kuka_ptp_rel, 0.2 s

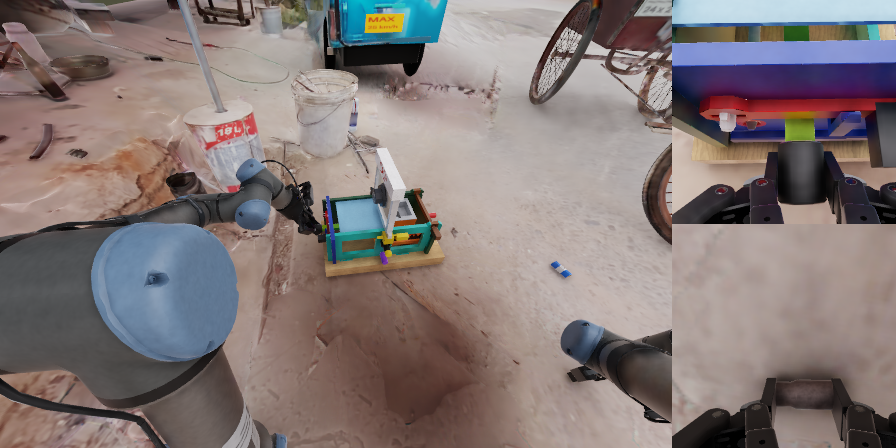R joints -123 -94 -138 -38 91 135, 241 -611 13, 0 2 -100, -20 98 2, 39. L joints -82 -112 -101 -56 59 87, 627 121 121, 9 -51 -86, -99 -17 0, 31. Camera 94 4 750, 66 6 -75, 6 -100 -3

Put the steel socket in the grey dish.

R: PTP_REL {A1 0.22, A2 -0.06, A3 0.25, A4 -0.58, A5 -0.29, A6 0.22}
R: GRIP(0.4)
L: GRIP(0.0)
